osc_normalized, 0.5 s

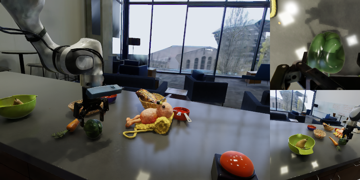R 417 -52 64, -1 0 -100, -93 36 1, 88. Camera -100 -502 400, 87 43 -26, 45 -89 4

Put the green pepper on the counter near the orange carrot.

[0.003, 0.004, 0.329, 0.000, 0.000, 0.000, -1.00]
